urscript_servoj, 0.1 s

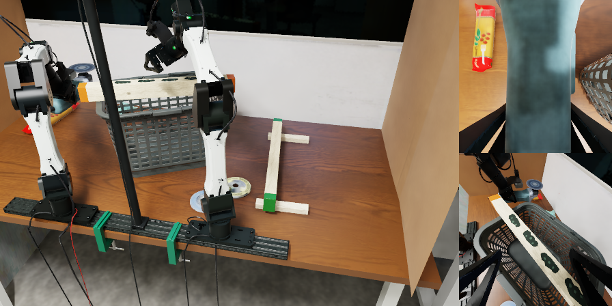R joints 29 98 125 -68 -27 -32, 328 16 419, 38 72 -58, 92 -36 15, 97. L joints 26 96 91 -63 11 28, 361 399 222, 43 1 -90, -3 -100 -3, 56. Camera -777 -413 853, 81 14 -56, 18 -98 1
servoj([0.4989, 1.7024, 2.1771, -1.1900, -0.4698, -0.5532]) # right
rq_move(3) # right
servoj([0.4587, 1.6730, 1.5850, -1.0982, 0.1938, 0.4826]) # left
rq_move(109) # left

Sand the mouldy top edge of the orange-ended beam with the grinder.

servoj([0.4580, 1.6344, 2.0863, -1.0684, -0.6244, -0.2464]) # right
rq_move(0) # right
servoj([0.3722, 1.6689, 1.9972, -1.2325, 0.2717, 0.4978]) # left
rq_move(214) # left
